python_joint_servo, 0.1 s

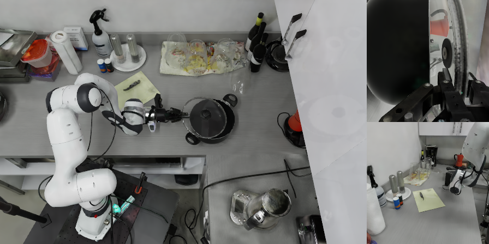R joints 35 50 -32 -122 -91 114 -101, 555 -218 136, 33 -94 1, -1 1 100, 18. Camera -122 -452 1474, 42 16 -89, 35 -94 0
arm.servo_j([0.608, 0.872, -0.554, -2.127, -1.592, 1.985, -1.755])
arm.gripper.move(0.018)

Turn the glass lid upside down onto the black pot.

arm.servo_j([0.649, 0.647, -0.622, -2.248, -1.647, 2.034, -1.857])
arm.gripper.move(0.000)
